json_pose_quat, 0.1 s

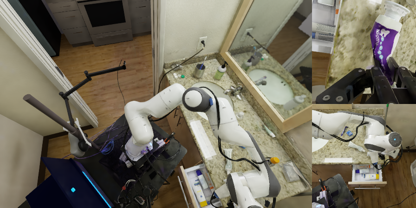R 627 102 53, 9 32 -94, 29 90 33, 20. Camera 296 -186 996, -35 39 -85, 74 67 0
{"arm": {"position": [0.627, 0.102, 0.053], "rotation": [0.020, 0.151, 0.974, 0.168], "gripper": 0.020}}

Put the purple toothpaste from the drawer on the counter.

{"arm": {"position": [0.637, 0.105, 0.033], "rotation": [0.021, 0.147, 0.978, 0.146], "gripper": 0.000}}
